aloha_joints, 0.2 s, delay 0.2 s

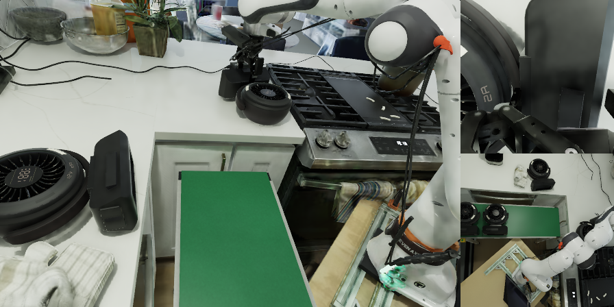R joints 3 35 -20 -75 12 109 92, 713 -140 99, 1 0 -100, 94 -33 1, 88. Camera 180 637 486, 44 -64 -63, -74 -66 15
[0.060, 0.609, -0.354, -1.309, 0.216, 1.901, 1.598, 1.00]

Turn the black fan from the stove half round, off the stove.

[0.047, 0.601, -0.363, -1.198, 0.205, 1.772, 1.603, 0.95]
